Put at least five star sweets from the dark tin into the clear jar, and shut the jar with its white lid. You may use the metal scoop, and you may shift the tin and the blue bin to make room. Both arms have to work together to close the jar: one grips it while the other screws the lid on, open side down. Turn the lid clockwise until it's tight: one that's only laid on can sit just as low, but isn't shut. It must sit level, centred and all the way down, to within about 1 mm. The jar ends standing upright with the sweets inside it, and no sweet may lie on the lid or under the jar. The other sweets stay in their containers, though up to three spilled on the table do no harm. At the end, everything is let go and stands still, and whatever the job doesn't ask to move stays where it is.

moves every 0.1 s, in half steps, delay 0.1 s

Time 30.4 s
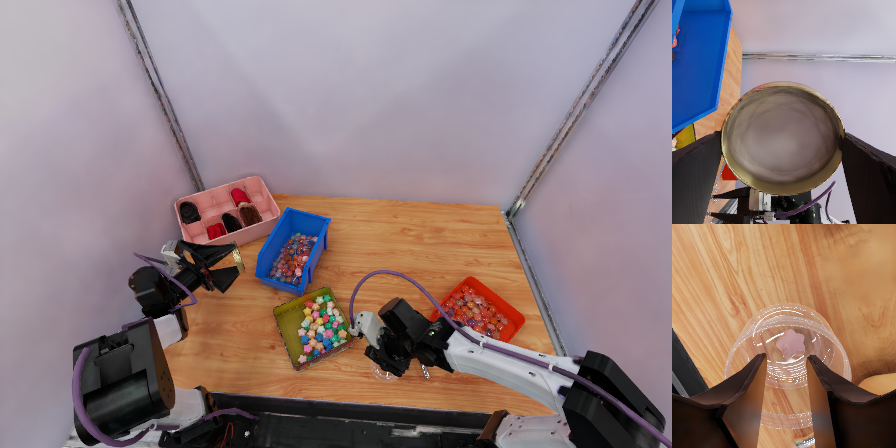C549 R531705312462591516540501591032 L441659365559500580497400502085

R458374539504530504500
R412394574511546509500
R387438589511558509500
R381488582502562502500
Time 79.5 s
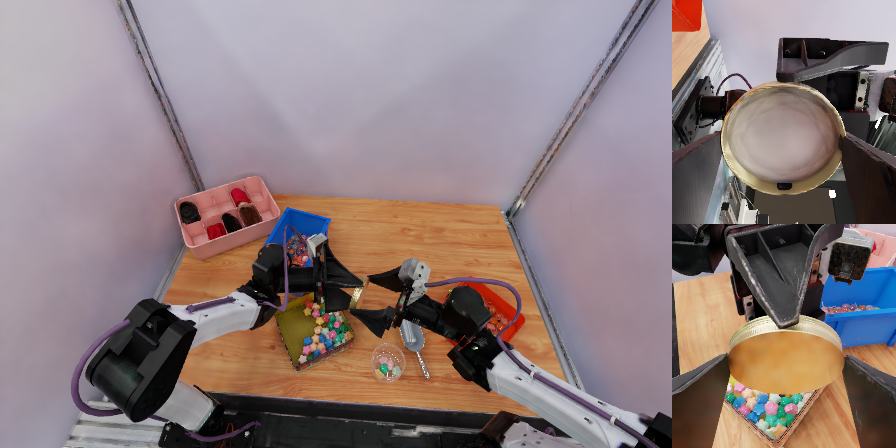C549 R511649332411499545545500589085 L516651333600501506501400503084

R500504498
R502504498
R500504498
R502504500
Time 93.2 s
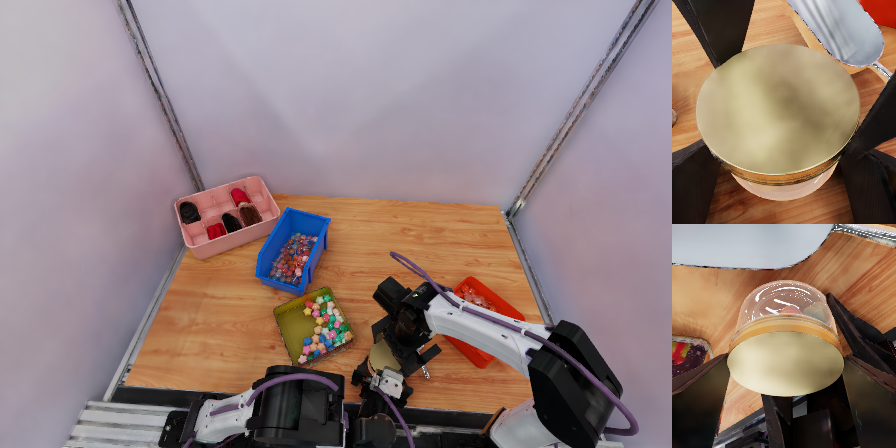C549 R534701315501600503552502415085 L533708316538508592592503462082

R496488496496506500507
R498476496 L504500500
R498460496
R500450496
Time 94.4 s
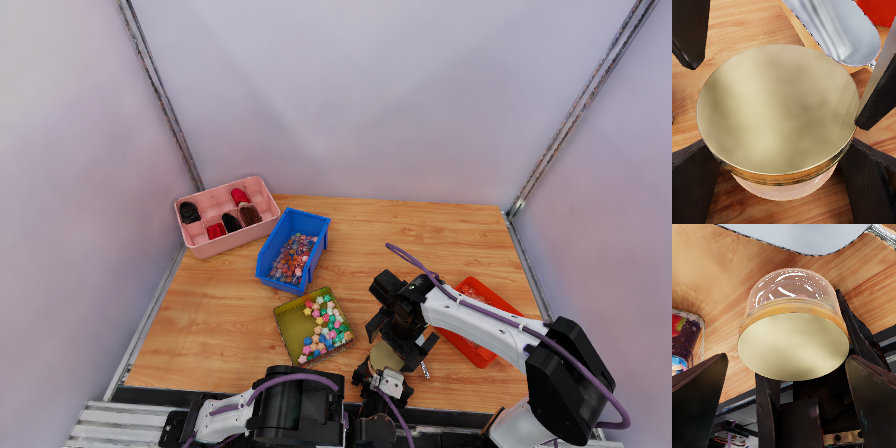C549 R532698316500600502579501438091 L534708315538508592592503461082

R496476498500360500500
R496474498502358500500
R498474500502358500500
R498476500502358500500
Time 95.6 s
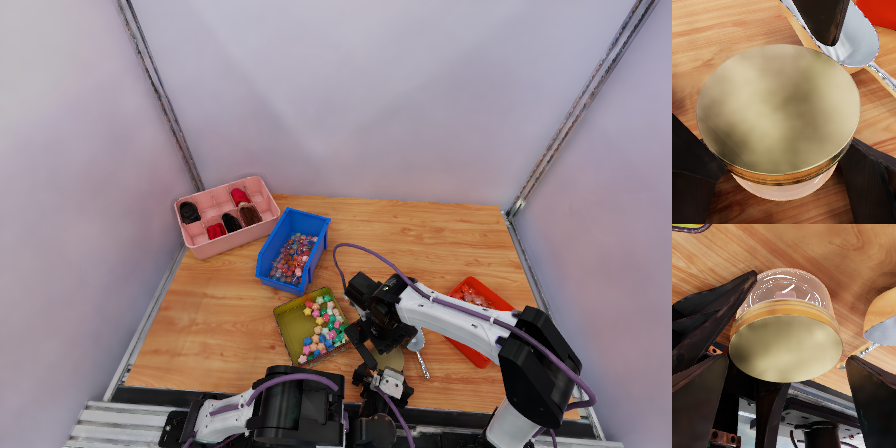C549 R531698314500600502583499555091 L534708315539508592592502461082

R494476504500494504500
R496482502
R502490500
R502494498
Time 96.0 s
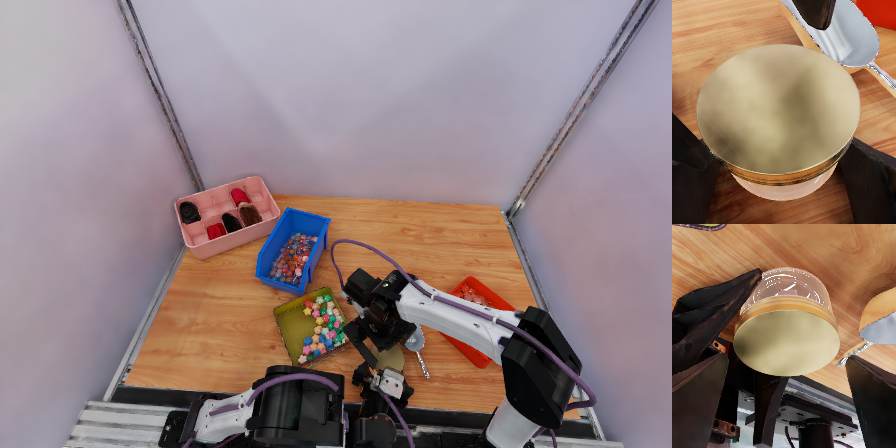C549 R530696315499600501581500559091 L534708315539508592592502461082

R500494502
R500496502
R498496504
R498496504
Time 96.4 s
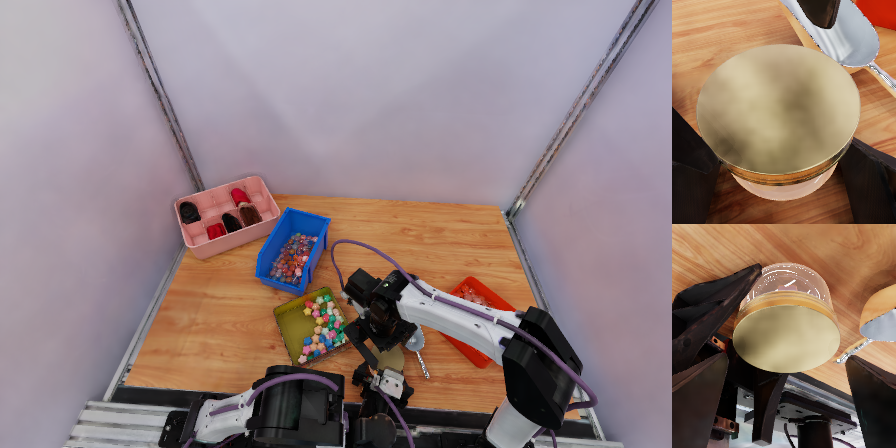C549 R530695315499600501581500559091 L534708315539508592592502461082

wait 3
R498504500
R498508500498502498500
R498512502
R498518502
R498522502
R498528500
R498534500
R500540500
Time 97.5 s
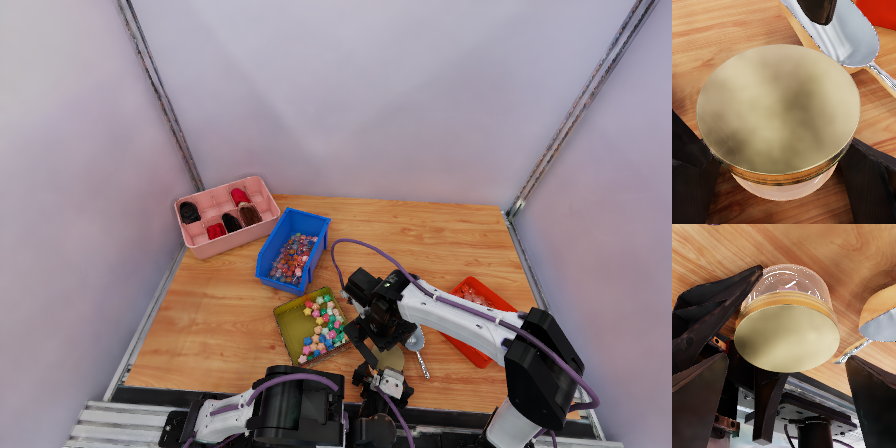C549 R530695315498600502581500559091 L534708315539508592592502461082

R504542496
R509546491494502494500
R511542487494500494500
R511538489494500494500
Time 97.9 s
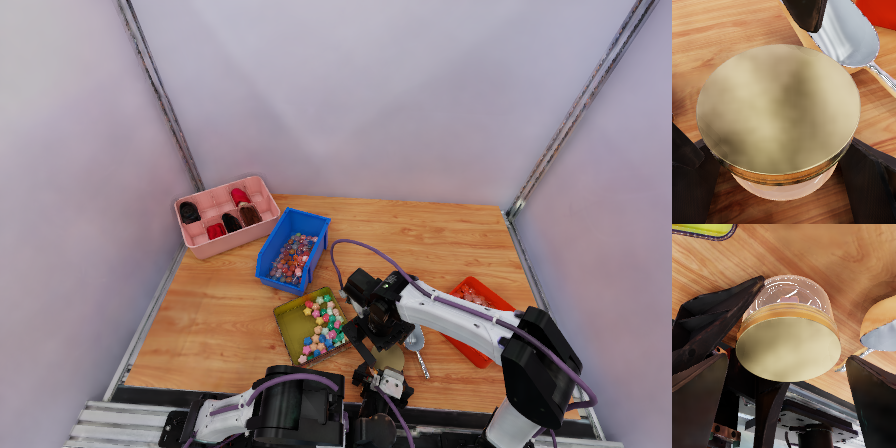C549 R529697316497600503581500559091 L534708315539508592592502461082

R509532489494500494500
R509530491494500494500
R509530489494500492500
R509530489494500492500
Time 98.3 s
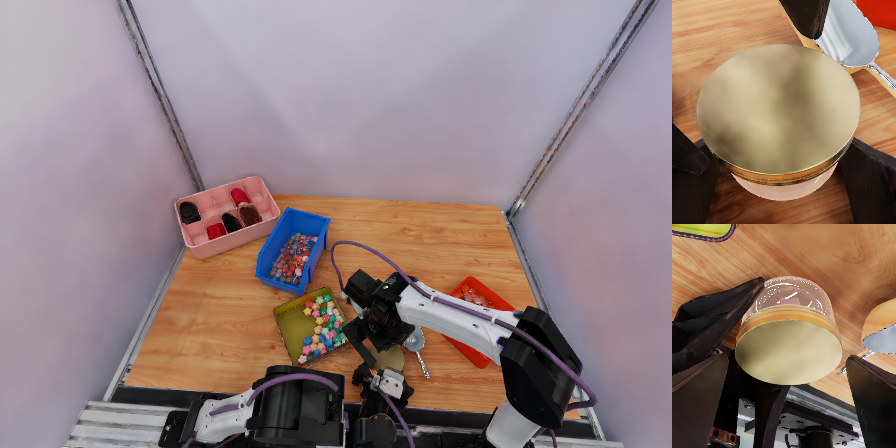C549 R529698316497600503581501559091 L534708316538508592592502461082

R509526489494502494500
R508516494
R502504498
hold
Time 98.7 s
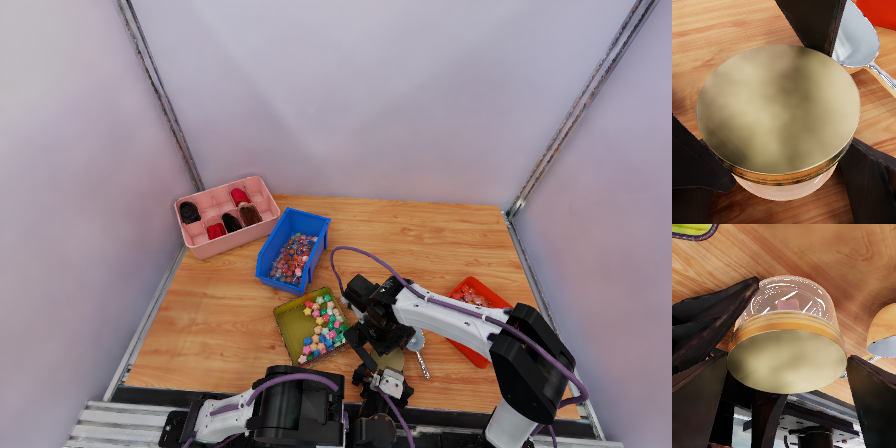C549 R531701314500600500581500559091 L534708315538508592592502461082

hold
hold
hold
R500498500500500500488
R500498500500500500488
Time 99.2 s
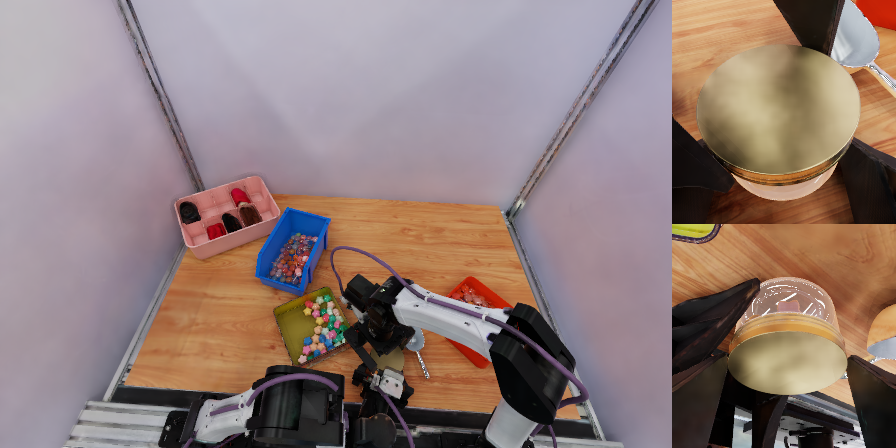C549 R531701314500600500581500559088 L534708316538508592592502461082

R500498500500500500492
R498498500500500500495
R498498500500500500495
R498498500500500500495
R500498500500500500505
hold
R498498500500514500500
R496498500500528502500
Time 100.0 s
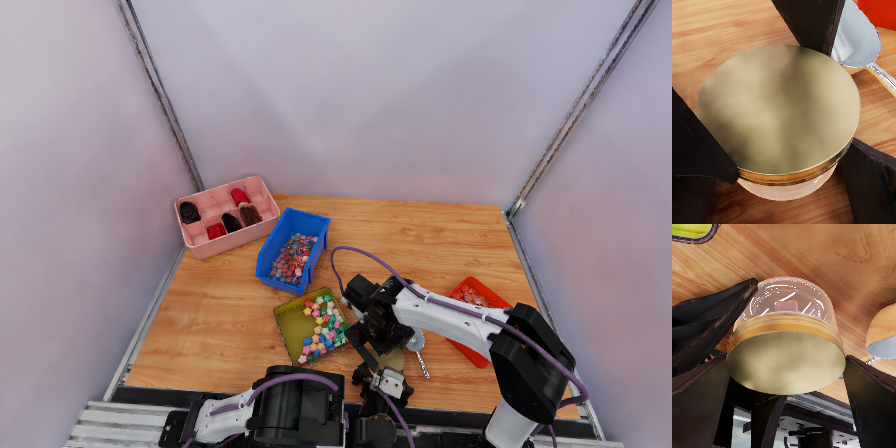C549 R531701314500600500581500558085 L534708316538508592592502462082

R496498500498550502500
R496500500498566502500
R498500500498576502500
R498498500498582504500
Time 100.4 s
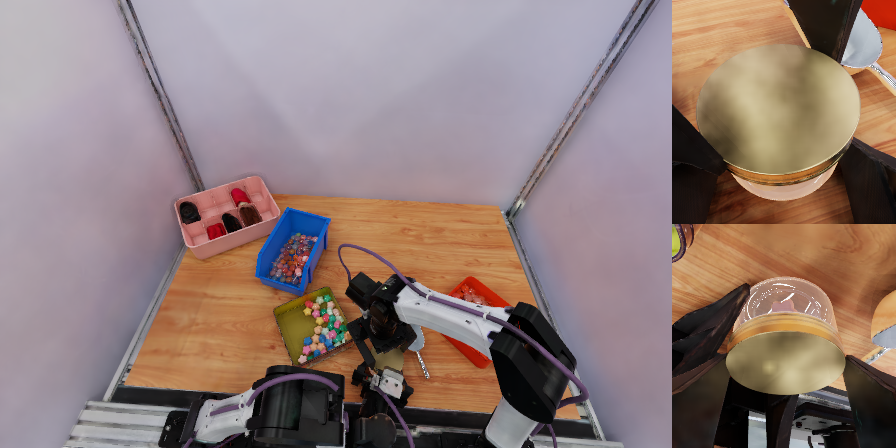C549 R531701315501600500593499536085 L533708316538507592593502462082

R500500500498584504500
R500498498500588504500
R500498498500588504500
R502498498500590504500
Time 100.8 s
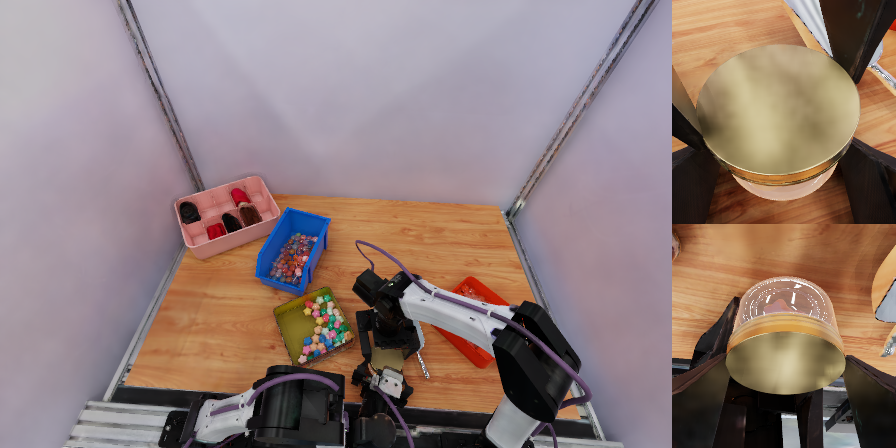C549 R531701315501600499600499499085 L534708316538507592592502462082

R502498498500582504500
R500498498500580504500
R496498502502564504500 L496500500
R494498504502550506500 L492500500
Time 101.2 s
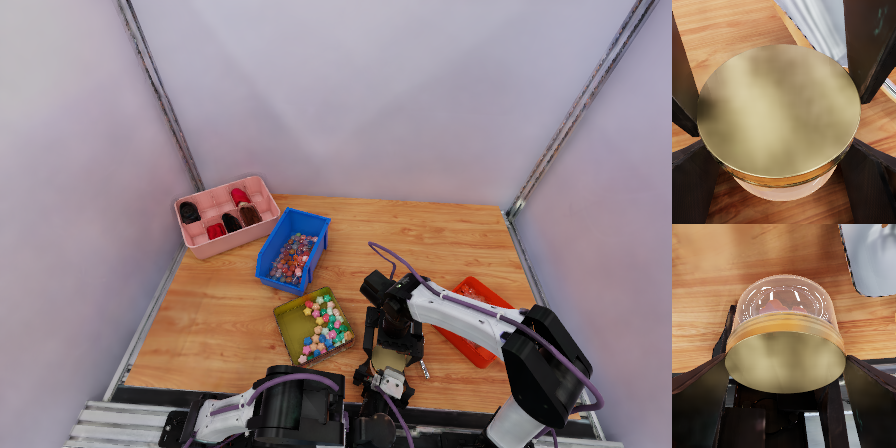C549 R533701314501600499597498476086 L535708315541508591591502459082

R492498506502540506500 L492500502
R492498506502532506500 L490500503
R490498505502528506500 L490500503
R490498505502524506500 L492500502
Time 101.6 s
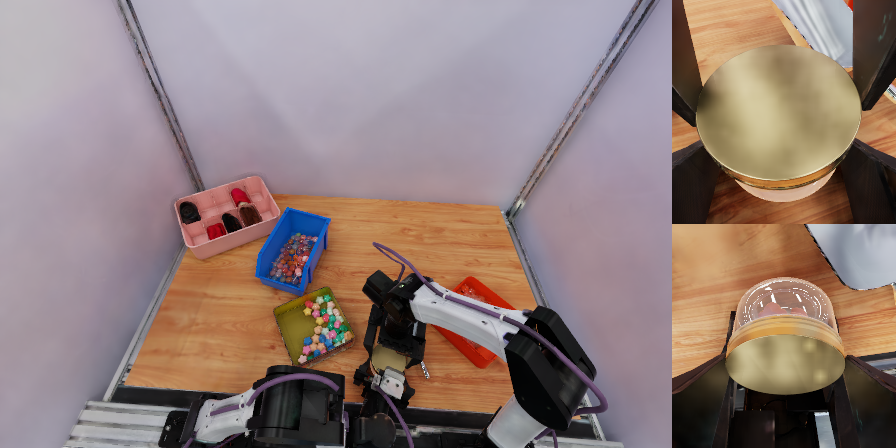C549 R533701314502600499595498468086 L535708315541508591591501459082

R490498503502520506500 L492500502
R490498505500516506500 L492500502
R490498505500510504500 L492500500
R494498504
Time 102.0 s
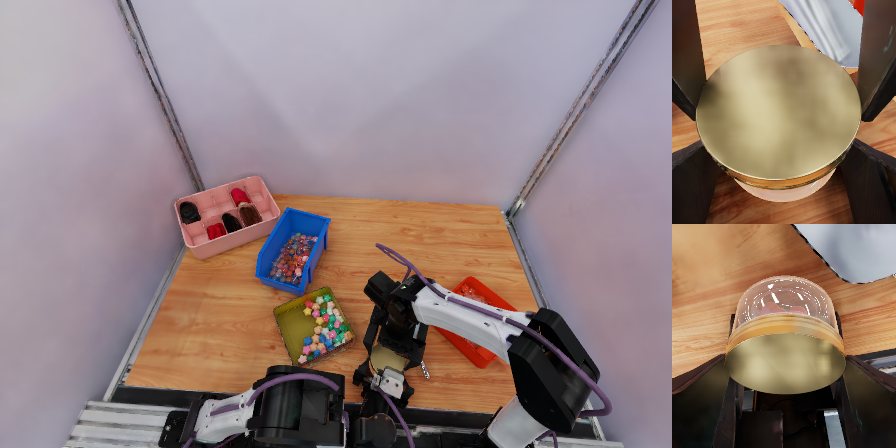C549 R532701314500600499591500460085 L534708316538507592592502461082

hold
L504500498
L504500498
L504500498
L504500498
L504500498
L504500498
L504500498
L504500498
L504500498
R500498502502496500514 L502500498498502500514
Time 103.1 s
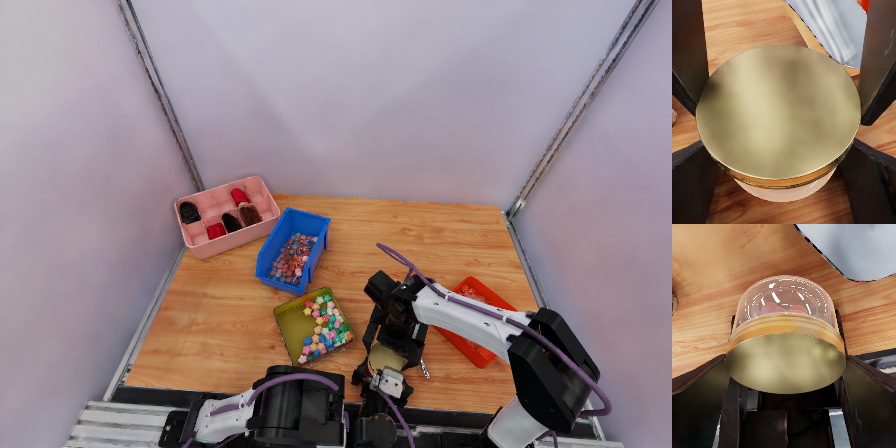C549 R532701315499600500591501458084 L533708316537507593593502463082

R498498502502496500508 L500500498498502500510
R498498502502496500506 L500500498500502500509
L500500500
R511492489496496494500
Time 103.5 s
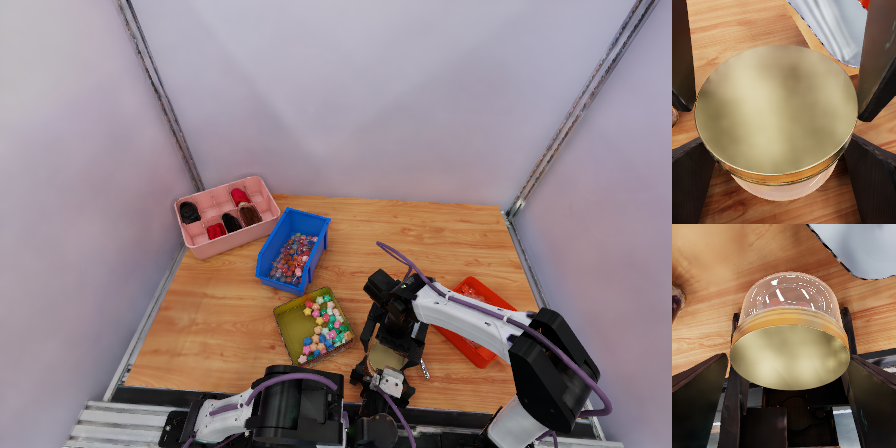C549 R531701315497600500591502458091 L533708316537508593593503463090

R519480481494498492500
R519448479491498491500
R522422475491498491500
R511400489498498496500 L498494498
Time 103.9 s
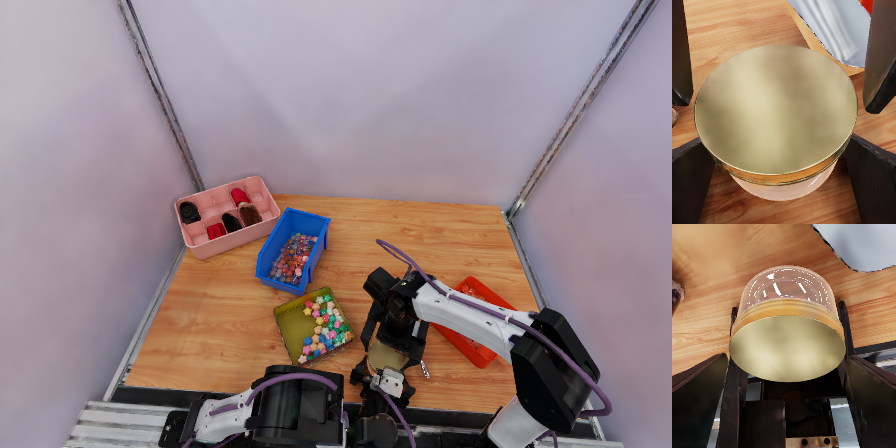C549 R531697315499600498591501458091 L533708316537508593593503463090

R502392500504498502500 L496490496500500500500
R506426496 L491482491
R511462487 L489472485
R521492477494500492500 L480466475500496502500
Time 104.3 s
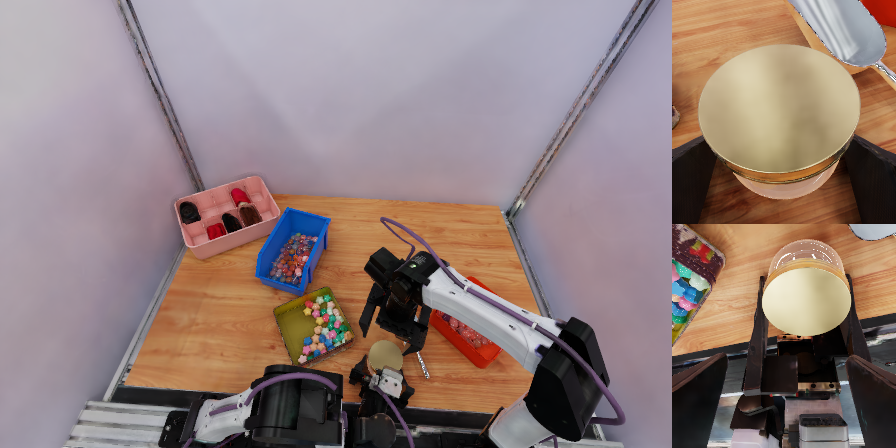C549 R529682318495600503591506459091 L532707316537508592592504462090

R519500479494500492500 L476466463500494500500
R515500485496500494500 L464474444500492502500
R513500487496500494500 L454482435502490504500
R511500487 L457478429502494502500
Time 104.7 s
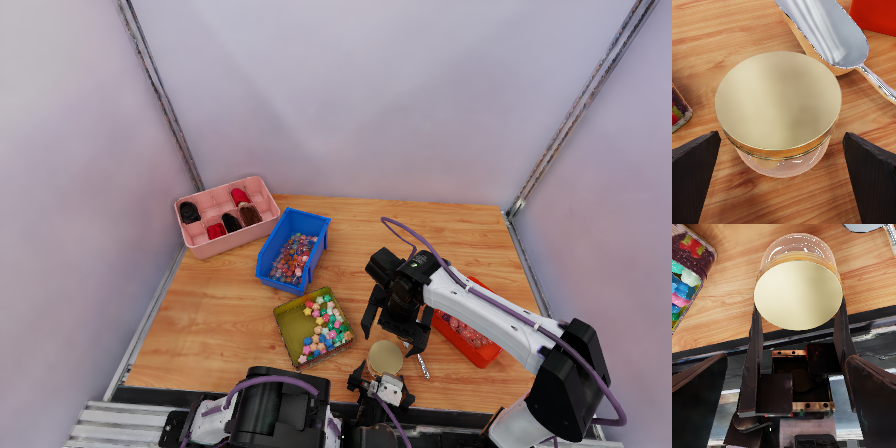C549 R530682316497600501591503459091 L531702308539509592592503461090

R507500492 L468470430502496498500
R506500496 L473478458502494498500
R504502498 L477486483504492498500
R504502500 L484494503504490500500
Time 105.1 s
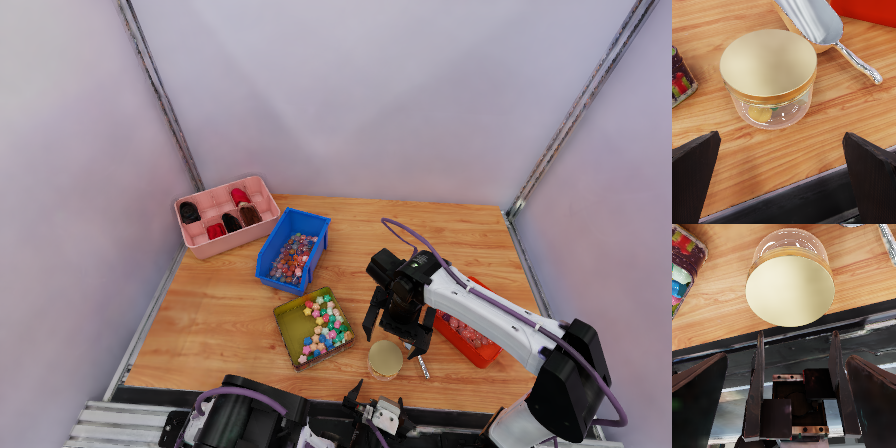C549 R531682315498600500591502459091 L528699298542510590590502457090

R502504500 L490494507504490498500
R502504500 L490492507504490498500
R502504500 L492490506504490498500
R502504500 L496490504504492498500
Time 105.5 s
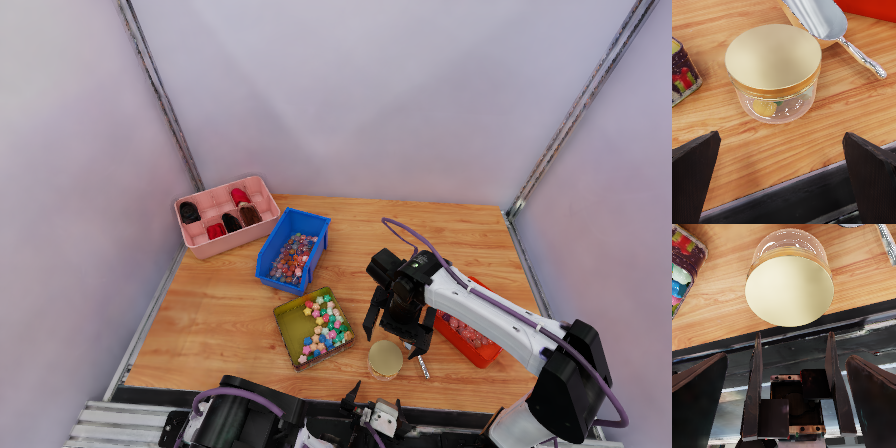C549 R531682315498600500591502459091 L526699298540509591591503459090

R502504500 L500488502502494496500
L504490500
L504494500
L502496500
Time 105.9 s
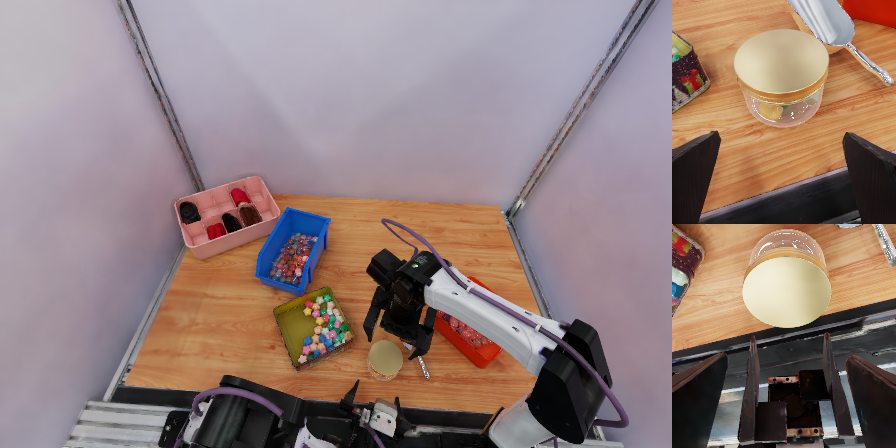C549 R531682315499600500591501459091 L526698298538508592592502462090

hold
hold
hold
hold
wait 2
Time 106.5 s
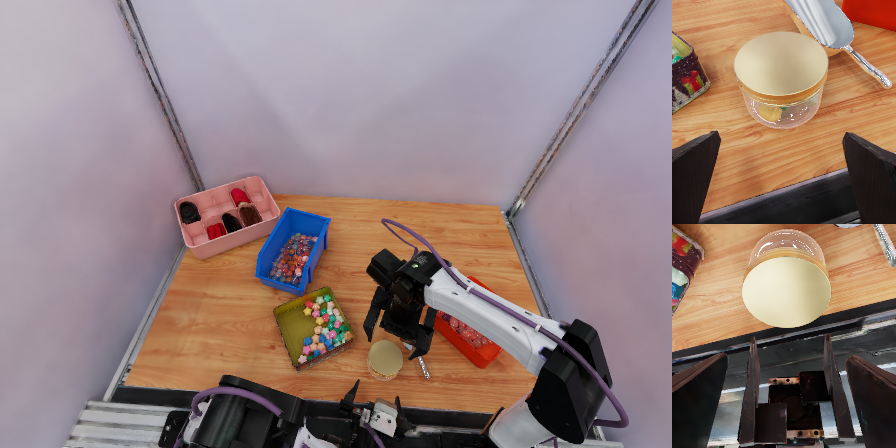C549 R531682315499600500591501459091 L526698298538508592592502462090

hold
hold
hold
hold
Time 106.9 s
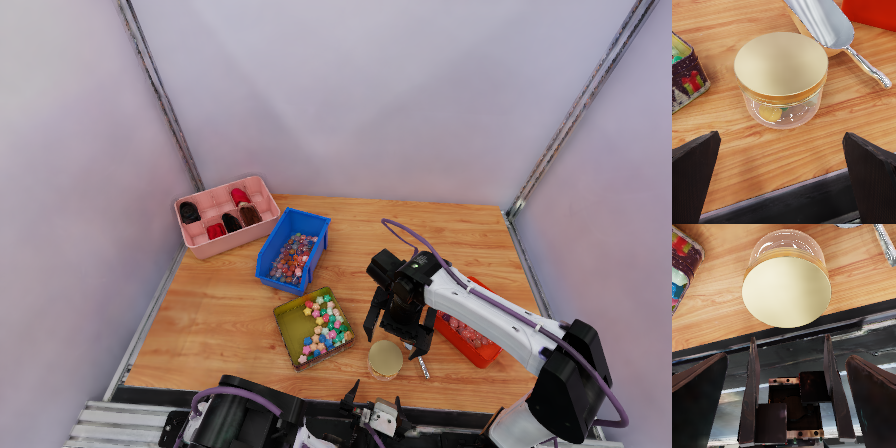C549 R531682315499600500591501459091 L526698298538508592592502462090

hold
hold
hold
hold
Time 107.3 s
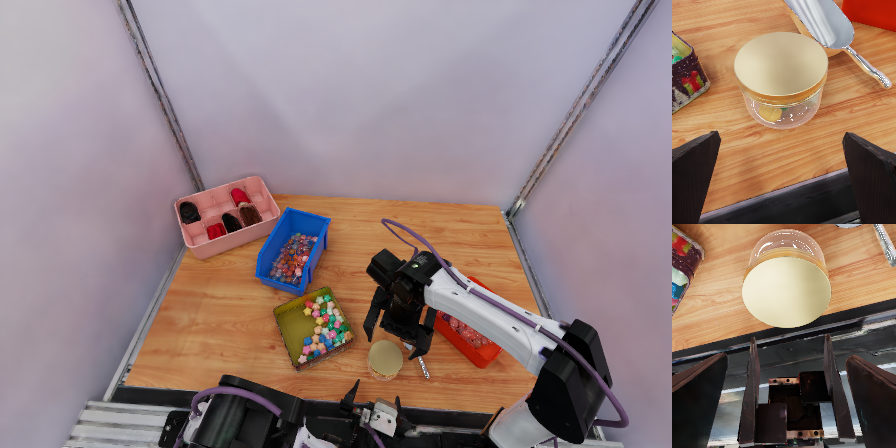C549 R531682315499600500591501459091 L526698298538508592592502462090

done
